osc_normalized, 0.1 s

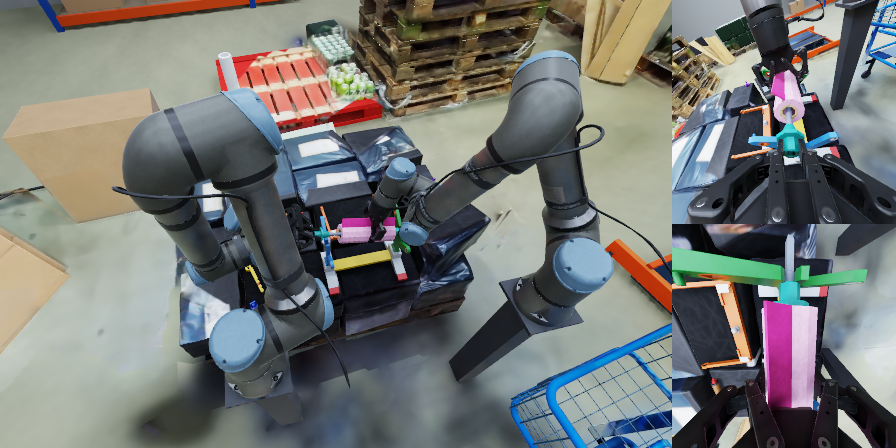R 389 -9 187, -1 25 -97, -100 0 1, 69. L 389 178 237, 13 -74 -66, -96 6 -26, 25. Camera -264 245 1146, 59 -12 -79, -22 -98 -1

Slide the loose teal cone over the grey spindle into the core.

[0.000, 0.000, 0.000, 0.000, 0.000, 0.000, -0.57, 0.001, -0.019, -0.001, 0.000, 0.000, 0.000, 1.00]
